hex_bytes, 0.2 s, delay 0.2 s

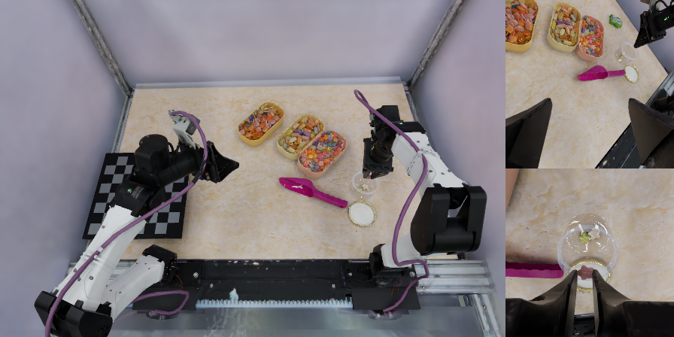R 327 846 452, 5 97 26, 98 0 -18, 17. L -102 679 412, 73 29 62, 67 -47 -57, 86. Camera 953, -3 87 49, 100 4 0

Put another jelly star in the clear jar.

7BA8188DA7FE7F77FEE15800800800800800800000
